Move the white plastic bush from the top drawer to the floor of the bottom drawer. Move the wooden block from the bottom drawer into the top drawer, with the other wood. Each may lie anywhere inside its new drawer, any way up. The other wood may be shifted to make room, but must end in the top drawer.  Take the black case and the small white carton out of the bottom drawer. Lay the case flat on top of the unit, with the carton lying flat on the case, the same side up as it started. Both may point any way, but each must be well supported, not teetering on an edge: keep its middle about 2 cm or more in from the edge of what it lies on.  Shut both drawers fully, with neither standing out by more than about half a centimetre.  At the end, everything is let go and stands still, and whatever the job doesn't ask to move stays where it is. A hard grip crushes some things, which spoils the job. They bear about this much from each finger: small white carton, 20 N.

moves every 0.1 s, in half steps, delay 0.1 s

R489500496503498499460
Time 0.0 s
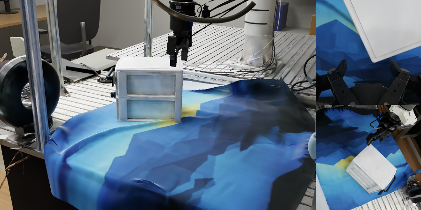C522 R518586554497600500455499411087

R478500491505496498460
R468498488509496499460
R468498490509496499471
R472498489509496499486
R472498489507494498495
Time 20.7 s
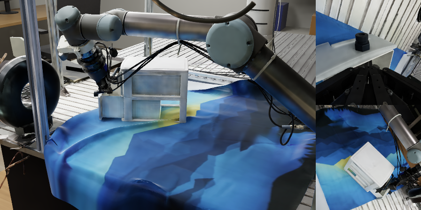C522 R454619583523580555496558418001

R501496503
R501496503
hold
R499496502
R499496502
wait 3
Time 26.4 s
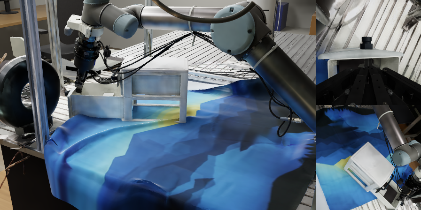C522 R425619583473592528495528404001

hold
R498500499
R496500500
R494500500
R494500500
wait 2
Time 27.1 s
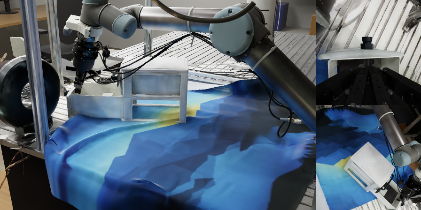C522 R423619583473592528495528404001

hold
hold
R513498501501502496514
R525496501503504493508
R535494503504504489507
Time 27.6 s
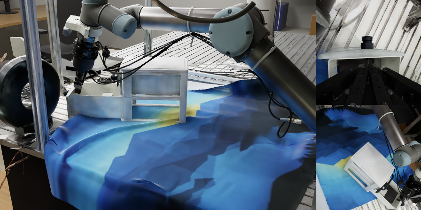C522 R426620583476593529494529404011

R525492501504502491500
R525494501505502491500
R527492502506504489500
R536496501506506485500
R533492502506506485500
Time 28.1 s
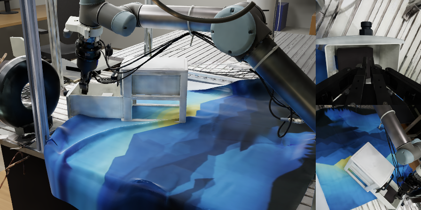C522 R432618583485593533494533406008

R533498502505504487500
R535500505508506486500
R535498503508506484500
R535496505508508484500
R535502503506506483500
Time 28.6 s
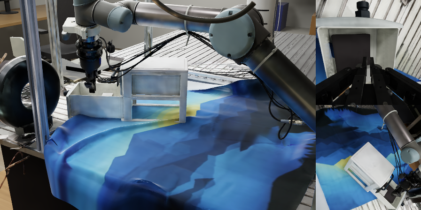C522 R440618583497592539495538408008

R525502503504504489500
R525502503507504488500
R528502504508506486500
R535504505509508482500
R532504506508508484500
